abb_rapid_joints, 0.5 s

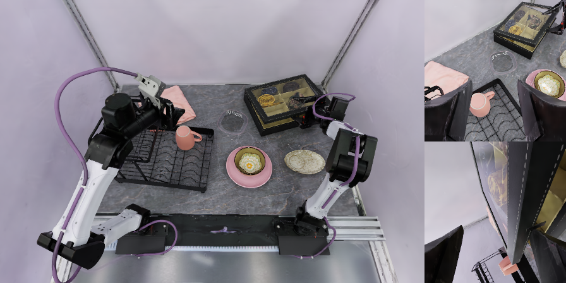R joints -20 107 64 7 -36 74, 482 -336 136, 81 35 -47, -49 -6 -87, 84. L joints -21 59 76 -28 16 3, 288 145 403, 78 -60 -19, -61 -79 0, 56. Camera -161 11 969, 50 2 -87, 1 -100 -2
T_ROB_R: MoveAbsJ [-19.9,107.5,63.9,7.0,-36.0,73.7], vmax, fine, tool0;
T_ROB_R: g_MoveTo 84.4;
T_ROB_L: MoveAbsJ [-20.8,58.8,75.5,-28.2,16.2,3.3], vmax, fine, tool0;
T_ROB_L: g_MoveTo 56.5;

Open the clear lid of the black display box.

T_ROB_R: MoveAbsJ [-18.6,105.3,68.3,8.7,-35.3,75.7], vmax, fine, tool0;
T_ROB_L: g_MoveTo 57.0;
